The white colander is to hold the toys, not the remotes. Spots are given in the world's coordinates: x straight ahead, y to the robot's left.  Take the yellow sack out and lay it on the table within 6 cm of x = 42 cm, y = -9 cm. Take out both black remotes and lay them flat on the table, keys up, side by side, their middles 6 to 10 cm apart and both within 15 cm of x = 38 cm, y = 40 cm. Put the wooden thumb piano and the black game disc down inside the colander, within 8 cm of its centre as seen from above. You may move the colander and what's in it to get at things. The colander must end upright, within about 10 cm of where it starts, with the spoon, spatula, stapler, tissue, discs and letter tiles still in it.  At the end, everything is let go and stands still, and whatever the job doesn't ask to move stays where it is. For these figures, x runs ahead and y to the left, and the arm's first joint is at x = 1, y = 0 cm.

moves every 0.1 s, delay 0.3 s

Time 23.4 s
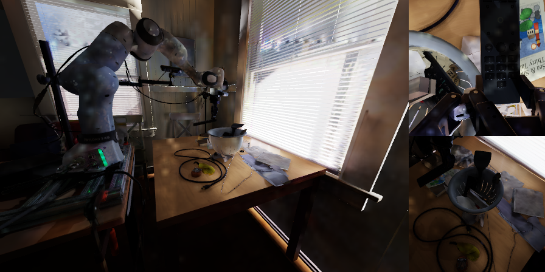C516 R508542503488599502498498600044e423433439

R453532512500518508490
R455535512500514506490
R459540512501508503490
R462544511
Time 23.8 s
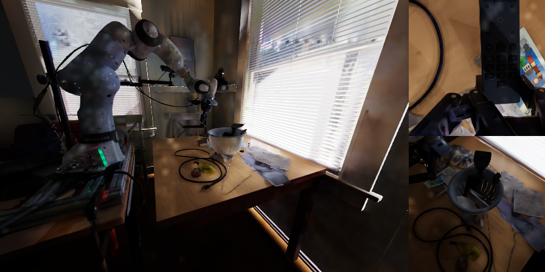C516 R490553508477597506526500597044e419433442

R469541509
R474537508
R485532505
R493530503
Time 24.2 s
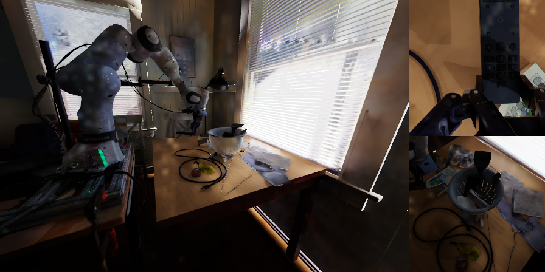C516 R473571513474596508535501594044e416436446

R499524502
R501518502
R501510502
R501507502
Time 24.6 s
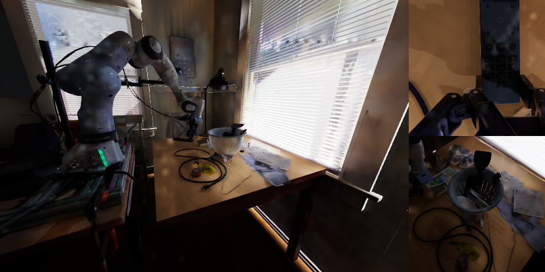C516 R466586514474596508535501594044e416443451

R500503502501500500515
R500500501501500500515
R500498501500500500515
R500498501500500500510
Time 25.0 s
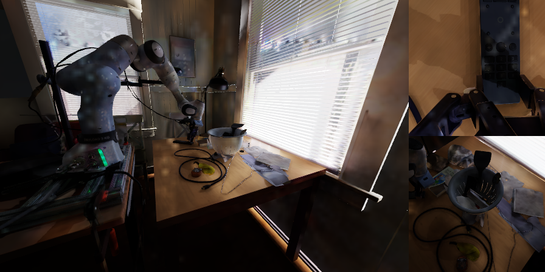C516 R467590514474596509535501594044e418446452

hold
hold
hold
R501488499
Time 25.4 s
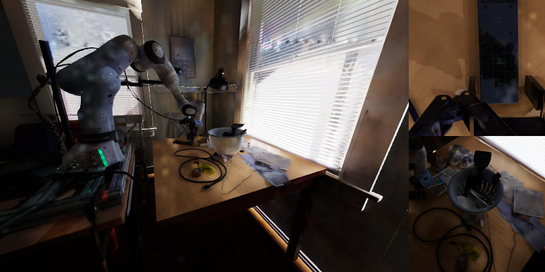C516 R467590515474596509535501594059e418446452

R503477498
R508461495
R511454492
R522456486501489497492
R531461483503478494492
R539466479503474493485
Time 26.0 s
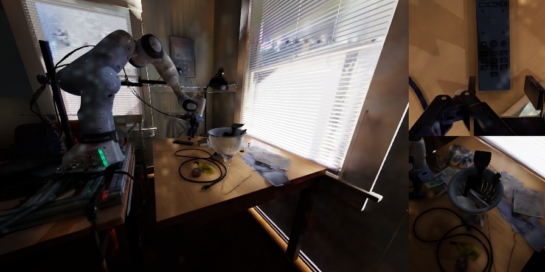C516 R470576514474596509535500594059e417438447

R543465478503473493492
R544464478503473493485
R543464478504473493492
R545471479504473493483
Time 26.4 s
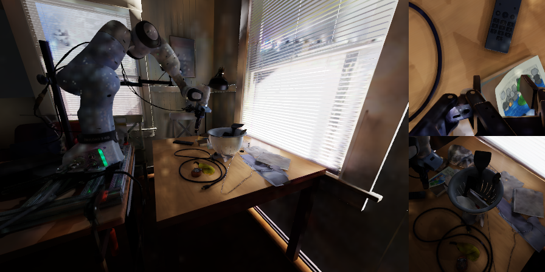C516 R485560505482598505499494600043e419430440

R547475481504473493490
R552487483503476494484
R555494485502480495492
R557506487502482496486
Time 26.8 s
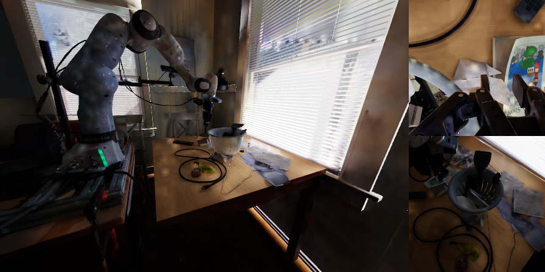C516 R502548497489599505463491593029e422427434

R555512491502484496492
R546513494502487497485
R538510496502489498491
R527505498501492499493
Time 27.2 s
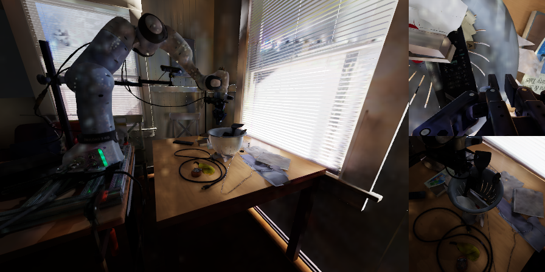C516 R525546490496600506437492577012e432432432

R521504498501494499500
R513504499501496499500
R509504500501497499500
R505502500
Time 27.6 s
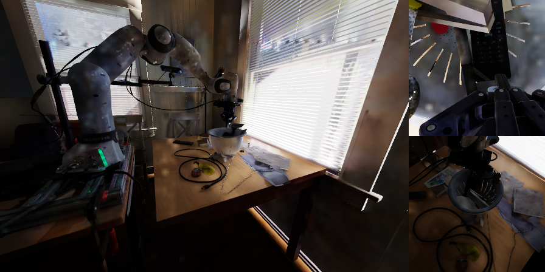C516 R540550487498600508426493567000e441442431

R503501502
hold
hold
hold
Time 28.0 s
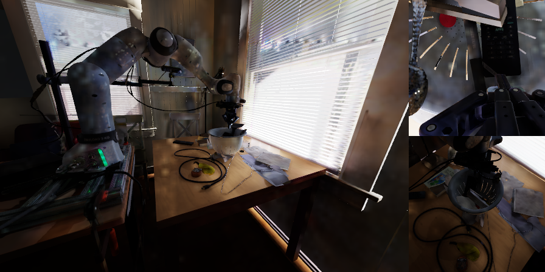C516 R542551487498600508424493565000e443444431

hold
hold
hold
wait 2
R500509502
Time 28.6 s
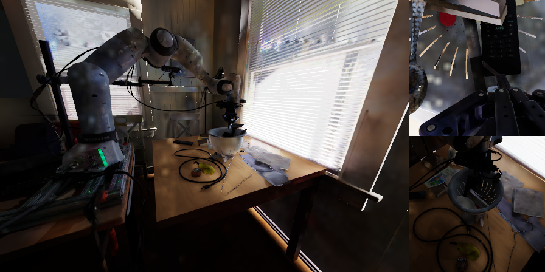C516 R542551487498600508424493565000e443445431

R500518505
R502524507
R502522508
R502511505
R501507502
R500506500
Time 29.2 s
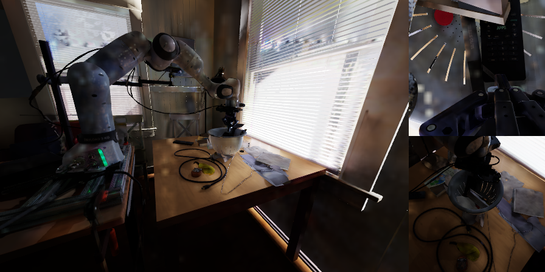C516 R542558489498600508424493565000e444448433

R501508498500500500514
R503509498500500500508
R503508497500500500514
R501509498500500501505
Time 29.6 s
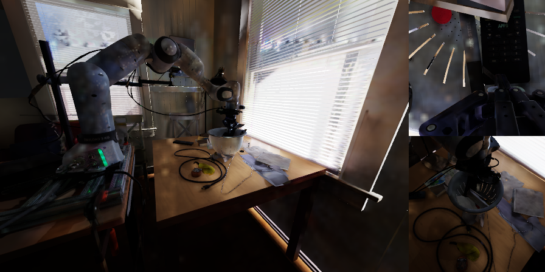C516 R543562489499600508424494565002e446451433

R502508497500500500515
R502509496500500500509
R503509495500500500515
R504508496500500500508
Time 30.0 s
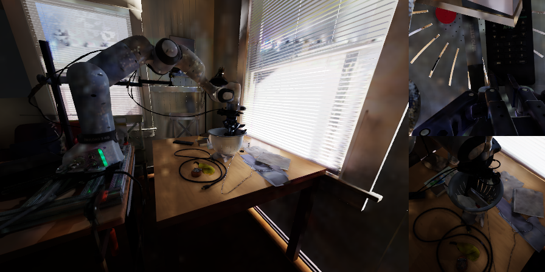C516 R545563488499600509424493565017e447452433

R504508495499500500515
R503508495499500500508
R502508495499500500507
R501507495
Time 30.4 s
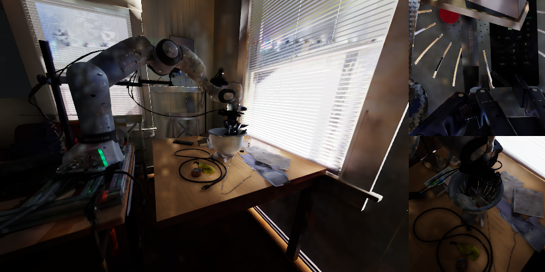C516 R546564488499600509424493565033e447453432

R500507496
R500507496
R500507496
R500507496
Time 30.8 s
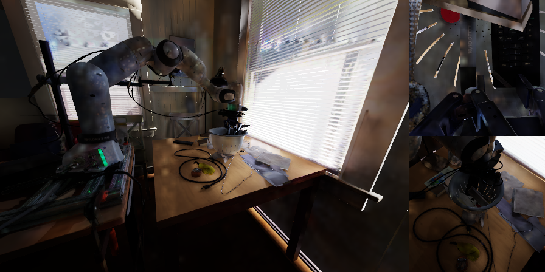C516 R546564487498600509424493565041e448454432

R500507496
R500507496
R500507496
R500507496
R500507496
R500507496
R500506496
R500507496
R500507496
R500507496
R500506496
R500506496
R500507496
R500507496
R500506496
R500506496
R500506496
R500506496
R500507496
R500507496
R500506496
R500506496
R500506496
R500506496
R500506496
R500506496
R500506496
R500506496
R500506496
R500506496
R500506496
R500506496
R500506496
R500506496
R500506496
R500506496
R500506496
R500506496
R500506496
R500506496
R500506496
R500506496
R500506496
R500506496
R500506496
R500506496
R498505498504497504509
R495503499508495507509
R495501500512494509507
R496500500511494508500
R489501502508496506516
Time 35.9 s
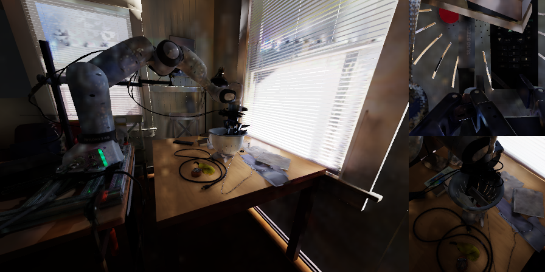C516 R545564487495599512423488562046e449454431

R486502500504497503516
R485502501502498501516
R490503500501500500508
R495505498
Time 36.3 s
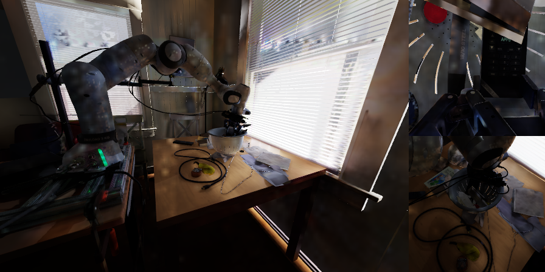C516 R543565487484595525421472554054e453455425

R496505499
R497504501
R498504502
R497507503
